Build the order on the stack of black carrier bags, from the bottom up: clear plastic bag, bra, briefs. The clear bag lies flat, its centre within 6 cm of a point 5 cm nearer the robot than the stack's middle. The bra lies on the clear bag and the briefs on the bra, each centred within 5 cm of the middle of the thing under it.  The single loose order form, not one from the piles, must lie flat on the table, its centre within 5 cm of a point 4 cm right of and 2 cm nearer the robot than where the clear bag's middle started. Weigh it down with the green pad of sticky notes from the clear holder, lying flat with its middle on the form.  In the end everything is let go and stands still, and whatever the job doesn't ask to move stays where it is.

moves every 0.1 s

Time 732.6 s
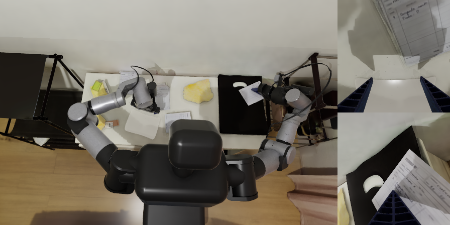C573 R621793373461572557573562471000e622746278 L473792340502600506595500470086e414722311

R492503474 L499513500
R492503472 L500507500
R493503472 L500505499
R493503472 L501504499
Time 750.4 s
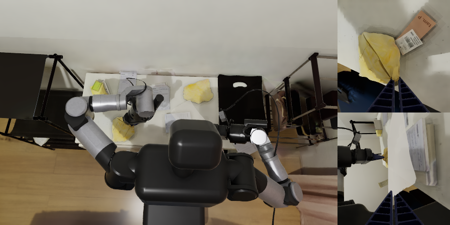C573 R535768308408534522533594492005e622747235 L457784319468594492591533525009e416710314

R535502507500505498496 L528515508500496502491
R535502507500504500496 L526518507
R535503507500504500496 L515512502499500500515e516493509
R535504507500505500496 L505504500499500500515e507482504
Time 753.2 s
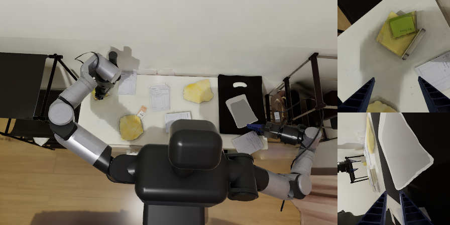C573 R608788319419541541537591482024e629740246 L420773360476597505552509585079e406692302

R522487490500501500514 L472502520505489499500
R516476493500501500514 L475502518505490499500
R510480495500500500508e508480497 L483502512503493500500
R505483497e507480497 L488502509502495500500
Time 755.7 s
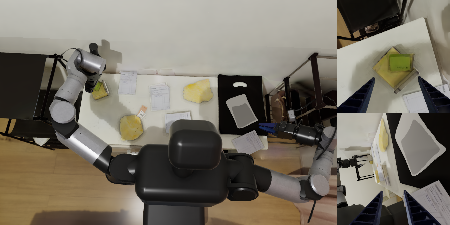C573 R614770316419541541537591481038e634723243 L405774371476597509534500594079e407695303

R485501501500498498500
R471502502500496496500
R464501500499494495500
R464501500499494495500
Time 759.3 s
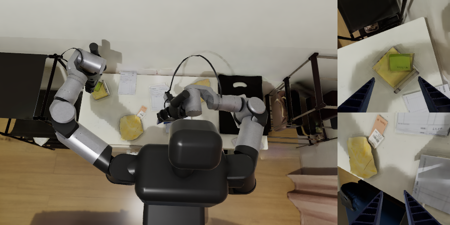C573 R491775319451587496586549516038e587727319 L405774371476597509534500594079e407695303

R467507504500496495500
R467507504500496495500
R471507504500496495500
R476506503500497496500
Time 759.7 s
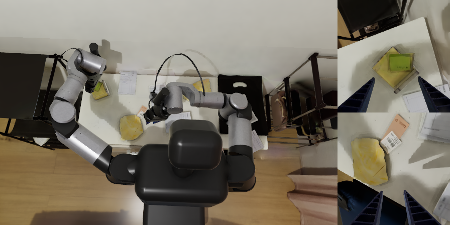C573 R476779320458590492588543522038e568725323 L405774371476597509534500594079e407695303

R481505503500498496500
R489502502
R491501501500499498500
R491502501
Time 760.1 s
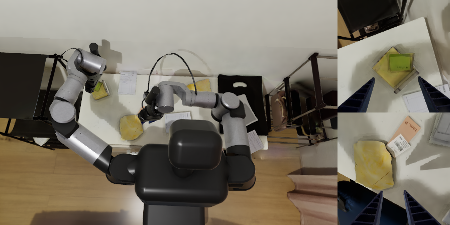C573 R471780320461592491589540523038e560724323 L405774371476597509534500594079e407695303

R490502501500499499500
R492502502500499499500
R493501501
R494501501500499498500e491490501
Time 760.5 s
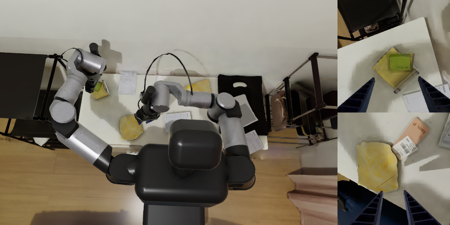C573 R467781320463592490589539524038e556723322 L405774371476597509534500594079e407695303

R494501501e491488501
R494501503
R496501501
hold
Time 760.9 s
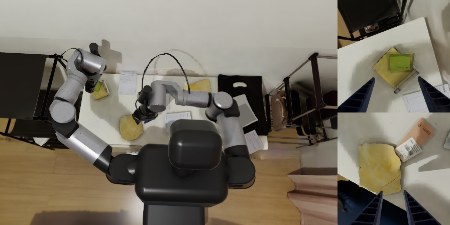C573 R466781320464593490589538525038e553721322 L405774371476597509534500594079e407695303

hold
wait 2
R497513500500499499500
R495526500
R497530499
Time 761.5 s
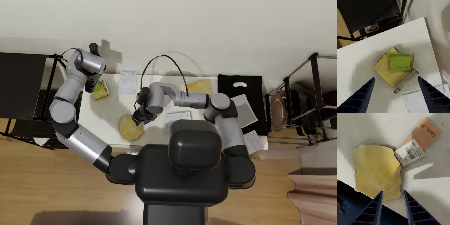C573 R464787320464593490589537526038e552723321 L405774371476597509534500594079e407695303

R500527500
R501517500500500500484
R501508500500500500484e501496501
R502504500500500499469e501492502
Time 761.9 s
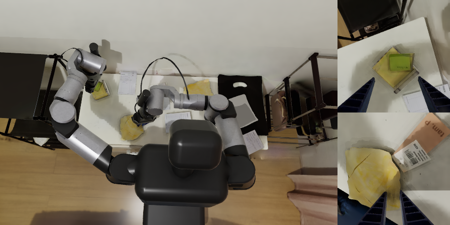C573 R463793320463592489589538526018e551725321 L405774371476597509534500594079e407695303

R504504501500500499477
R503504501500500499489
R503503501500500499491
R506489502500500499491
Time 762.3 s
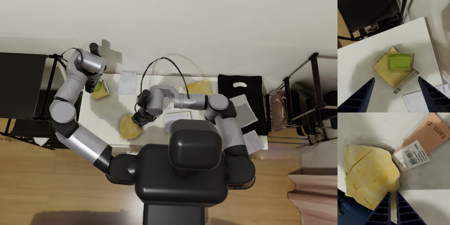C573 R464792320464593489589538526010e552723321 L405774371476597509534500594079e407695303

R508475502500500499491
R506466503
R505465502
R503479502e504484503
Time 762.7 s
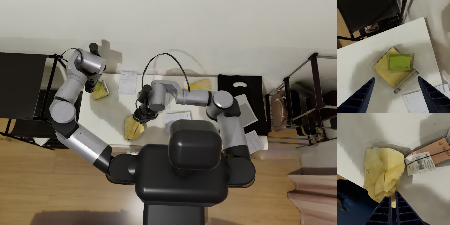C573 R466781321464593489589537526009e553718323 L405774371476597509534500594079e407695303

R501493502e502491501
R502500501
hold
hold
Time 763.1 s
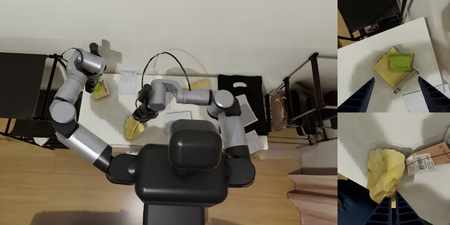C573 R466780321464593489589537526009e554716323 L405774371476597509534500594079e407695303

hold
hold
hold
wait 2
R514482503500504501493
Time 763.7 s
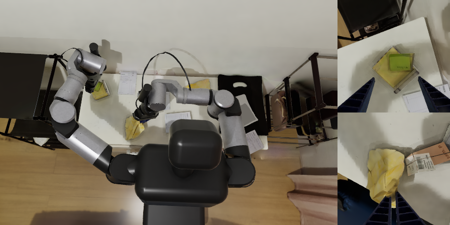C573 R468779321464593490589537525009e556715323 L405774371476597509534500594079e407695303

R528464506501508502493
R533455509501508502493
R532456506501507502493
R532456507501508502493
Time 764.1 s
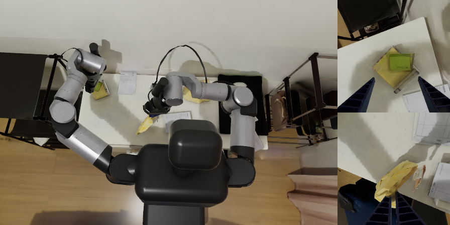C573 R481761324461592495591540513009e571707324 L405774371476597509534500594079e407695303

R533456506501508502493
R532460507501507503493
R531465507501507503493e529492494
R530476507500506501493e526497493
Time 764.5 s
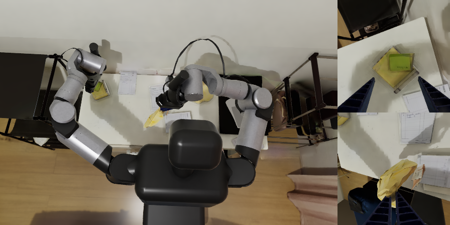C573 R494746327458591500591542504009e584701322 L405774371476597509534500594079e407695303

R529483506500505501493
R530490507501504501493
R532494507500504501493
R533498507500504501493
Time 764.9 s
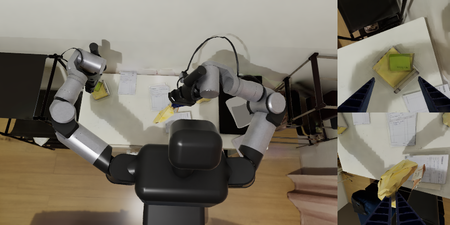C573 R507742330456590503590544498009e595701318 L405774371476597509534500594079e407695303

R533500507500504501493
R533501506500503501493
R534501507500503501493
R534501507500504501493
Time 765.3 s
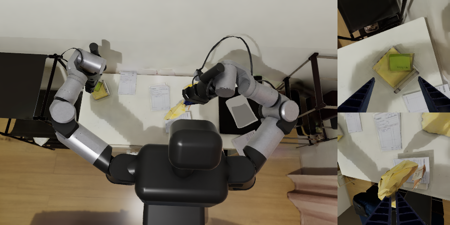C573 R521742333455589506589545493009e607702312 L405774371476597509534500594079e407695303

R533500507500504501493
R533500507500503501493
R534501507500503500493
R534501508500504500493
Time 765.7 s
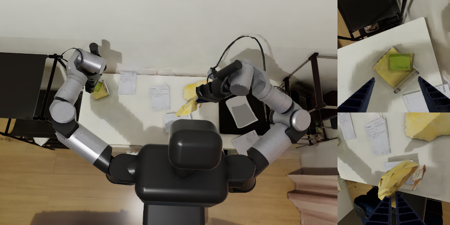C573 R534742336455589508588546489009e617702304 L405774371476597509534500594079e407695303

R533500508500504501493
R534500508500504501493
R534501508500504501493
R534501507499504501493
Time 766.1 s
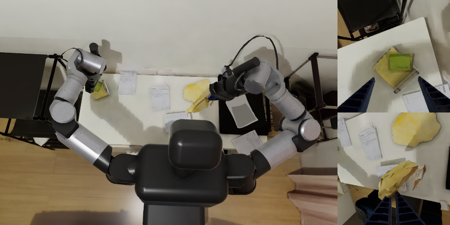C573 R546742339454588510587547486009e623702296 L405774371476597509534500594079e407695303

R534501507499505501493
R534503508500505501493
R533504508500504501493
R533508507500505501493
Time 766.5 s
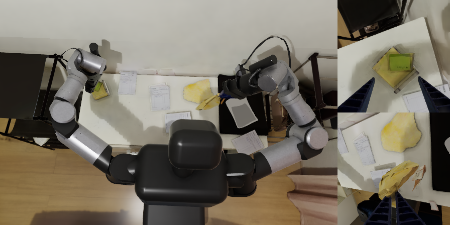C573 R562743343454588513585548480009e628701287 L405774371476597509534500594079e407695303

R533510507500505501493
R531515507500505501493
R529517507500505501493
R528521505499505501493
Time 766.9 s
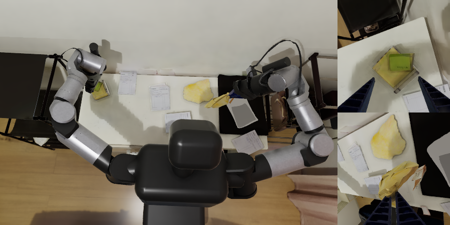C573 R573748345453587516584549476009e631700281 L405774371476597509534500594079e407695303

R526522505499506502493e505507488
R526523503500505501493
R526524501500505501493
R526524495499504501493
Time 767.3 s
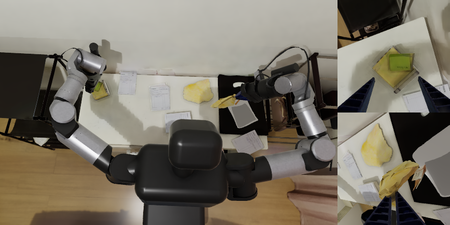C573 R584758347453586520580551470009e634701274 L405774371476597509534500594079e407695303

R525524490499503501493
R524523488500503500493
R524523487500503500493
R524524486499503500493
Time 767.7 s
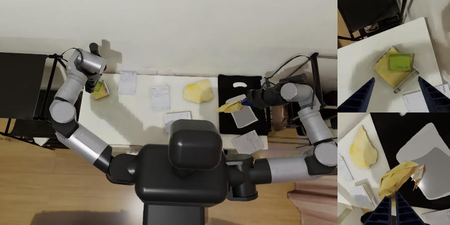C573 R593766343453585522579552467009e635697268 L405774371476597509534500594079e407695303

R525524486499503500493
R525525486499503500493
R525525486499504500493
R525524486499503500493
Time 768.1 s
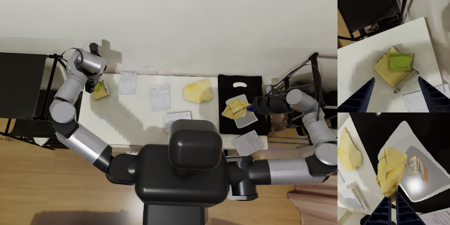C573 R603776337453585524577553464009e634692264 L405774371476597509534500594079e407695303

R526524485499503500493
R525524486499503501493
R526525486499503500493
R515516491499502500517
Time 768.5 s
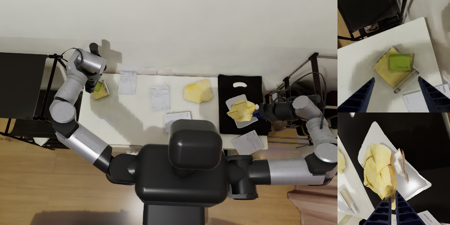C573 R612785333453585525575553461010e634693263 L405774371476597509534500594079e407695303

R505507495499501500517
R500501499500500500512
hold
hold
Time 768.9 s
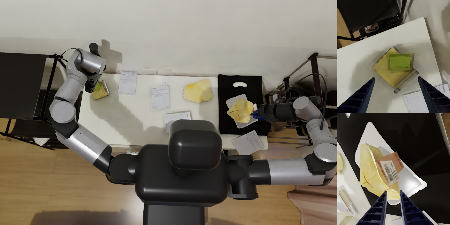C573 R613785332453585525575553461024e634693263 L405774371476597509534500594079e407695303

R500501499
hold
R505491496
R511481494
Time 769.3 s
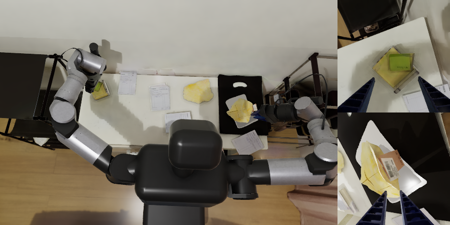C573 R614783331453585525575553461024e634690263 L405774371476597509534500594079e407695303

R512463495500501500514
R509451495500501500514
R507469498500500499508
R503492500
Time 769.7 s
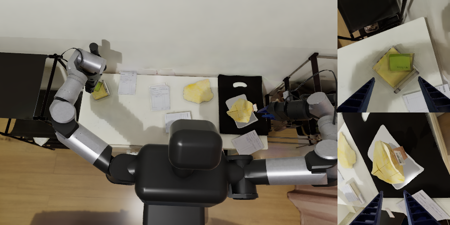C573 R617769330453585525575553461038e629679263 L405774371476597509534500594079e407695303

hold
hold
hold
R492501490502497506507
R484501480504493513507
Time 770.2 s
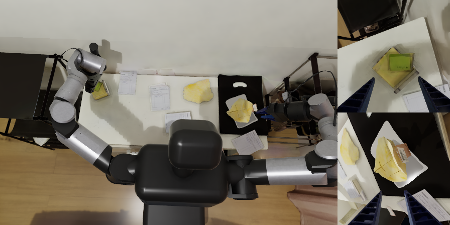C573 R614769327447581525573559465042e630680263 L405774371476597509534500594079e407695303

R482503475504492515500
R483503477505492515500
R484503476505492515500
R486503476505493515500
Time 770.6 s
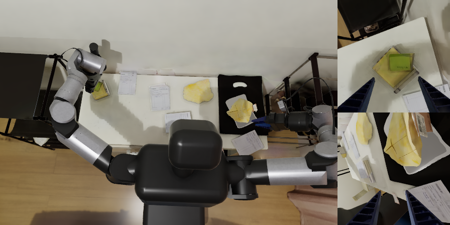C573 R608770319429567523563574478044e632684262 L405774371476597509534500594079e407695303

R488504476505493515500
R490505475505492515500
R494506474503494511500
R499504484502500505500
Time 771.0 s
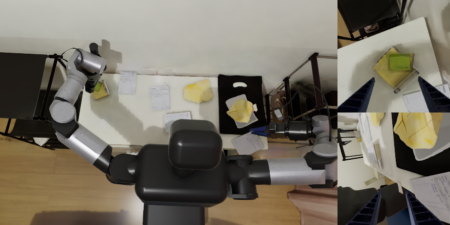C573 R603772307415549518548587489044e635694261 L405774371476597509534500594079e407695303

R499504488500501504500
R498502488502503502500
R500504479502506500500
R501506471501508499500
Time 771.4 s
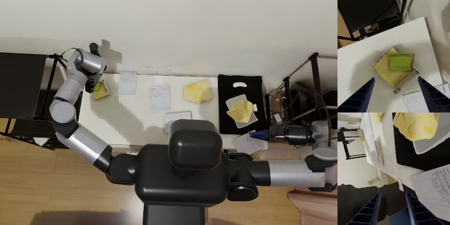C573 R602774303413545520544589489044e635697255 L405774371476597509534500594079e407695303

R508508461501510498500e496511434
R514508456500511497500e492512429
R517506460501510496500e489511439
R511504474501506498500
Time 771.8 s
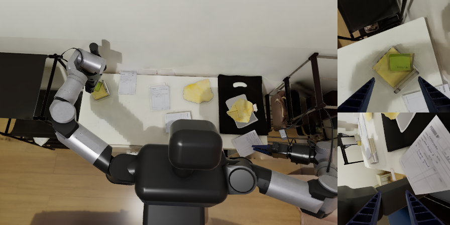C573 R606777288417547530544588484044e633701235 L405774371476597509534500594079e407695303

R505503484501504500500
R503503490
R502503492e496509487
R503503491500502500500e495511486
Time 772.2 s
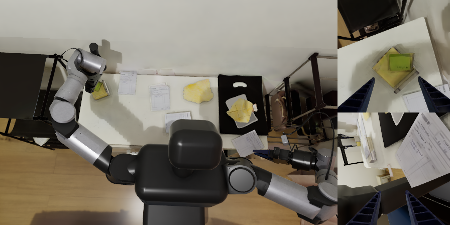C573 R607778283418547533544588482044e632703230 L405774371476597509534500594079e407695303

R503502493
R502501494
R502502494500501500500
R503502494
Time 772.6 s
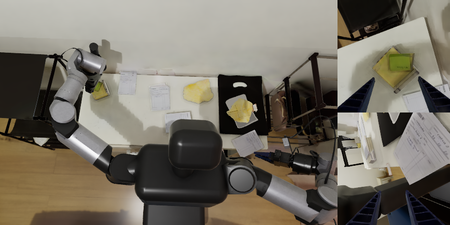C573 R608779281419547534543588482044e631704227 L405774371476597509534500594079e407695303

R502502493500502500500
R502502493e496504492
R501502496
hold
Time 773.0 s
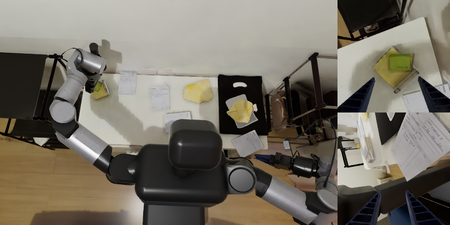C573 R609780278419547536543588481044e629706224 L405774371476597509534500594079e407695303

hold
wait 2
R497507500502507503500
R493515499504513506500
R491519497504515507500
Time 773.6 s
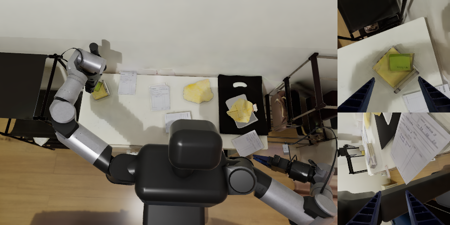C573 R608783278421543544538590480044e628709221 L405774371476597509534500594079e407695303

R492518499504515507500
R492519501503511505500e484529482
R492521503502507503500e487528488
R488514511502503502500
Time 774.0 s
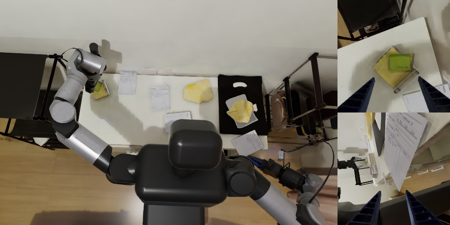C573 R604792279427535559527594478044e622720213 L405774371476597509534500594079e407695303

R484509513
R481503515
R480500515
R488496508500500500484
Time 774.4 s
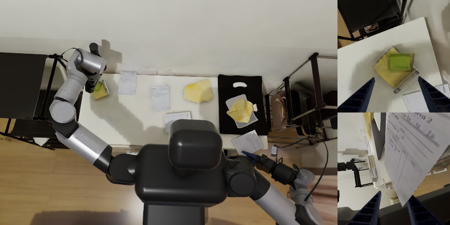C573 R597793285427534559527594478041e621722213 L405774371476597509534500594079e407695303

R495493501500500500484
R500491500500500500479
R500490500500500500487
R500489500500500500486
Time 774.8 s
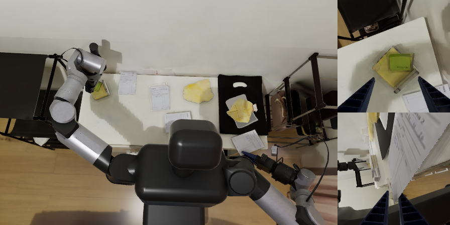C573 R597789285427534559526594478015e621719212 L405774371476597509534500594079e407695303

R500489500500500500492
R500490500500500500488
R500490500500500500492
R500492500
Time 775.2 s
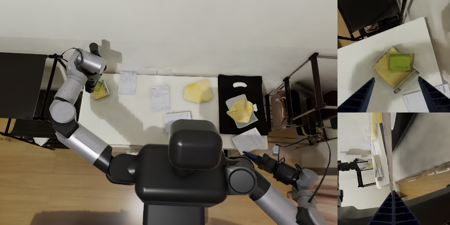C573 R597785285427534560526594478001e620715210 L405774371476597509534500594079e407695303

R499495500
R488479504
R478463509
R472455510e484474484
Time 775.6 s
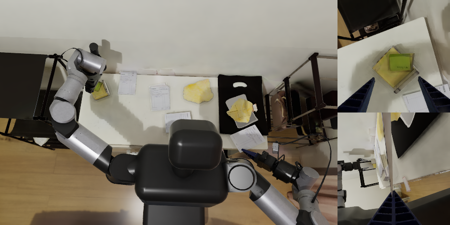C573 R591775287427534560526594478001e618709208 L405774371476597509534500594079e407695303

R471456509e481479483
R483474505
R494491501
hold
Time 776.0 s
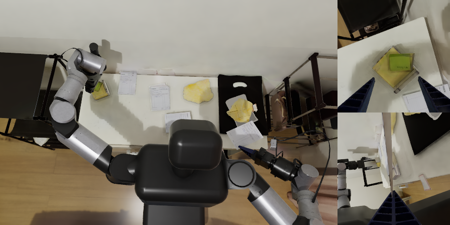C573 R585767289427534559526594478001e614704204 L405774371476597509534500594079e407695303

hold
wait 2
R486499503500495500500
R472498506500491500500
R464496507500489500500
